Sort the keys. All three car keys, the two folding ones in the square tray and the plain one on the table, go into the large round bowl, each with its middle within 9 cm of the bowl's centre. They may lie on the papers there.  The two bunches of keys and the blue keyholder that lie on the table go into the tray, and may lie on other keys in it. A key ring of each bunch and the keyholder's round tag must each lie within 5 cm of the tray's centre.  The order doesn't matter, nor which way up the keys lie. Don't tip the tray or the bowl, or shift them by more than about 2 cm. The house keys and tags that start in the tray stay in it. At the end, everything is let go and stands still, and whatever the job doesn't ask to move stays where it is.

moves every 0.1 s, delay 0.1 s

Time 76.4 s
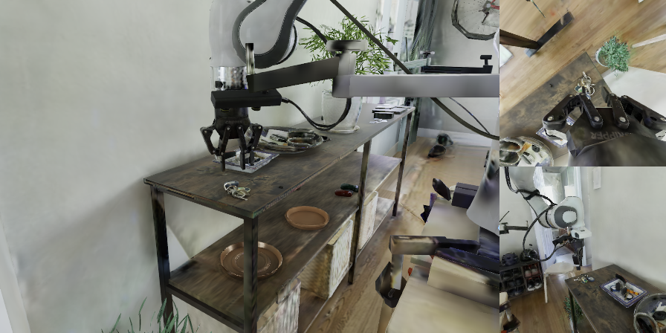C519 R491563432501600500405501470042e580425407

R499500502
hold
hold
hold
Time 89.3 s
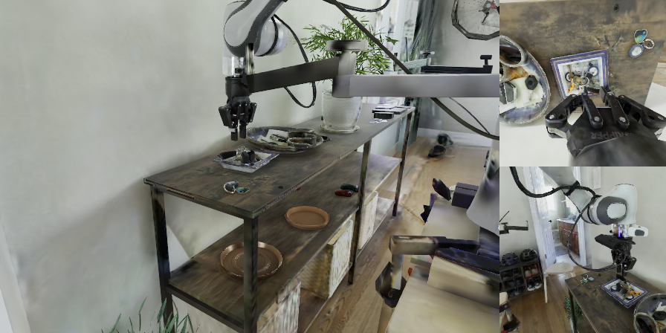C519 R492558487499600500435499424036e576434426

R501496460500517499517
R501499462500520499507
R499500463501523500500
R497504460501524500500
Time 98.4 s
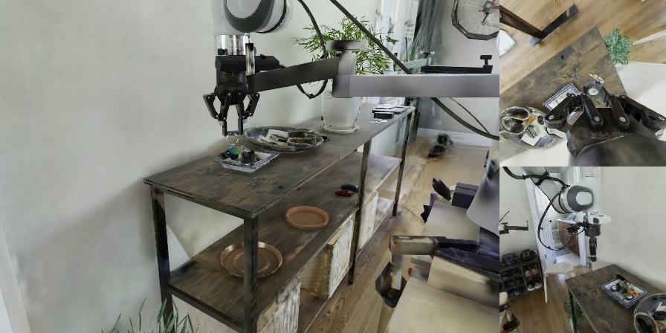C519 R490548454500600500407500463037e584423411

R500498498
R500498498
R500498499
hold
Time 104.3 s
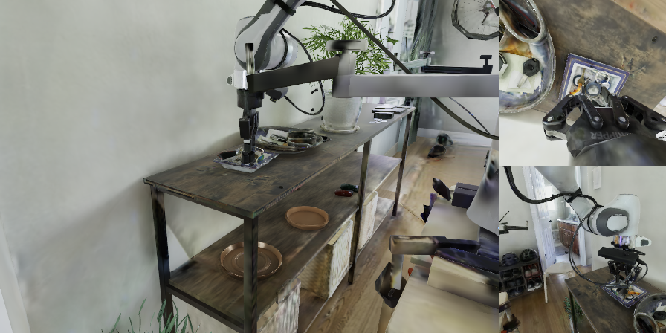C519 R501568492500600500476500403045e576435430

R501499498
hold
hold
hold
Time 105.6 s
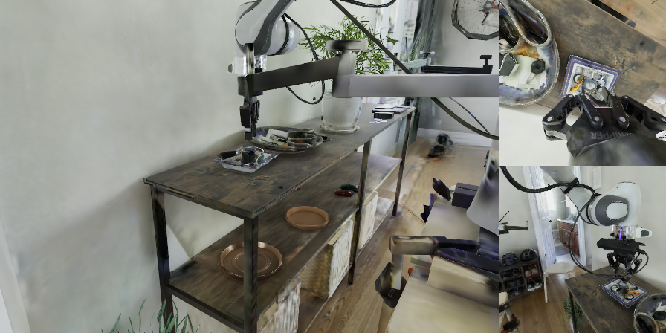C519 R501557491500600499476499403045e581431427

R500449501
R500471502
R500492504
R500504505
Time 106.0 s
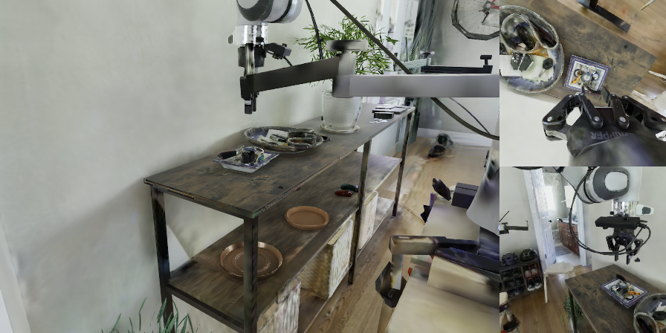C519 R501540490499600499476498403045e587425423

R499507505
R499506505
R498505505
R498503505
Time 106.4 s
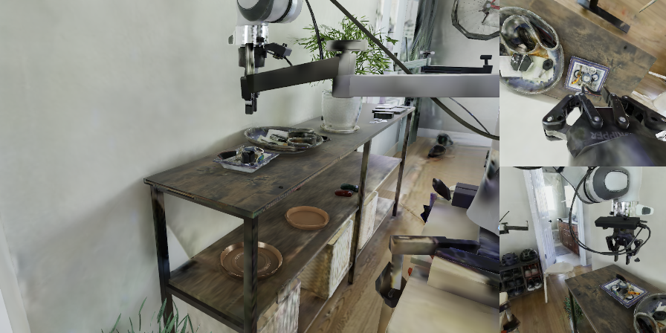C519 R502541490500600498476498403045e587425423

R497501505
R496499504
R496499503
R497499502
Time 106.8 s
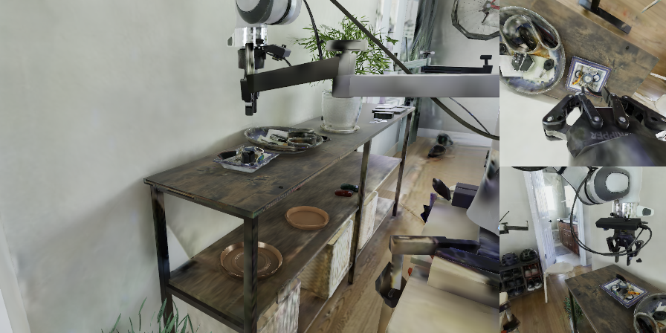C519 R501541491500600499476499403045e586425423

hold
hold
hold
hold
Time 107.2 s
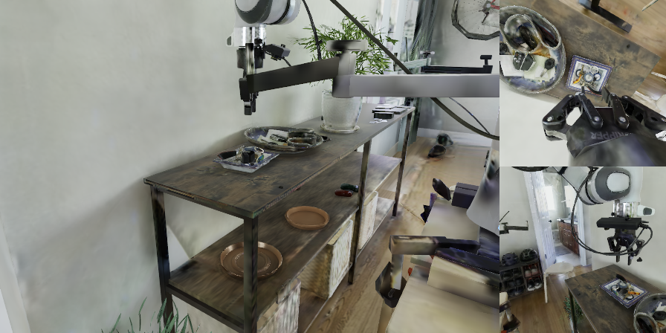C519 R501541491500600500476500403045e586426423

hold
hold
hold
hold
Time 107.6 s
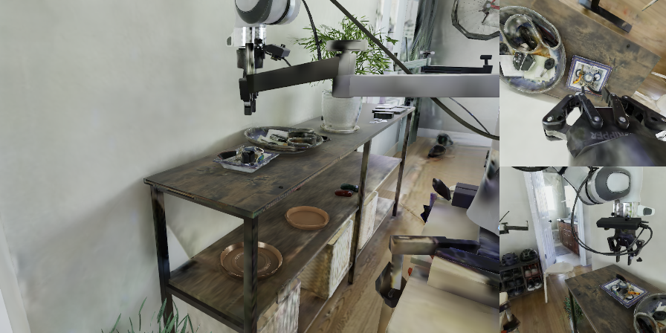C519 R501541491500600500476500403045e586426423

hold
hold
hold
hold
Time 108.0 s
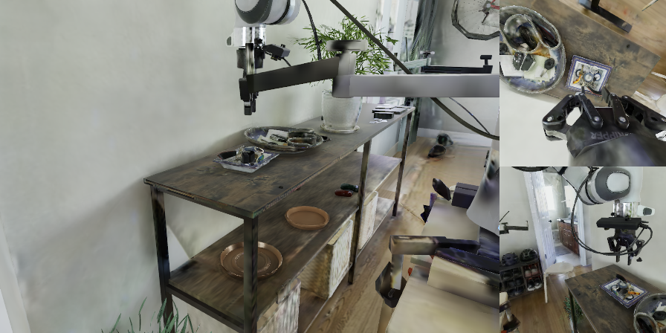C519 R501541491500600500476500403045e586426423

hold
hold
hold
hold
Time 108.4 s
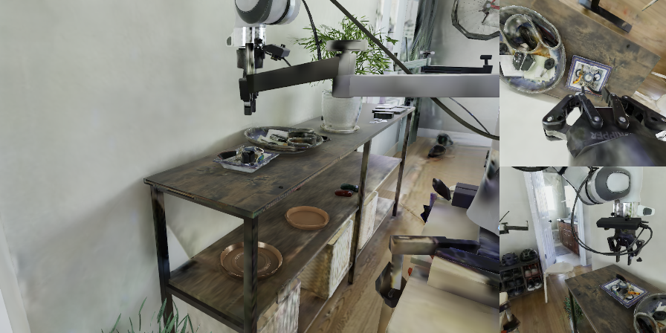C519 R501541491500600500476500403045e586426423

done
